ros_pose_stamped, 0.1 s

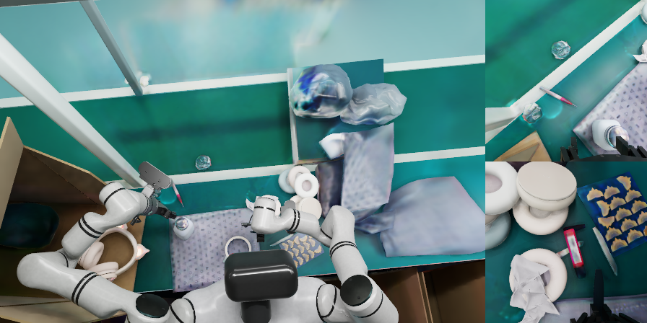R 227 -47 62, 0 0 -100, -100 6 0, 10. L 305 251 202, 13 -11 -98, -64 -77 0, 60. Camera 59 18 1272, 33 -2 -94, -9 -100 -1
right_pose: {position: {x: 0.2271, y: -0.0469, z: 0.0617}, orientation: {x: 0.684, y: -0.730, z: 0.000, w: 0.001}}
right_gripper: {position: 0.0100}
left_pose: {position: {x: 0.3049, y: 0.2512, z: 0.2022}, orientation: {x: 0.936, y: -0.341, z: 0.083, w: 0.031}}
left_gripper: {position: 0.0601}

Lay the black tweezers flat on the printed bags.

right_pose: {position: {x: 0.2416, y: -0.0119, z: 0.0637}, orientation: {x: 0.686, y: -0.728, z: 0.000, w: -0.001}}
right_gripper: {position: 0.0000}
left_pose: {position: {x: 0.3048, y: 0.2514, z: 0.2021}, orientation: {x: 0.936, y: -0.341, z: 0.083, w: 0.031}}
